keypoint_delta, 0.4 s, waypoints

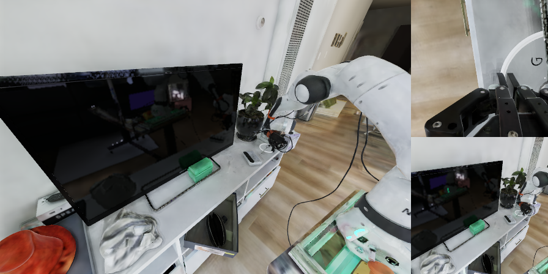R 544 666 869, 0 100 1, -54 -1 84, 8. Camera 684, 1 54 84, 100 -2 0

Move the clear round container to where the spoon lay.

R494449480496499505504500492
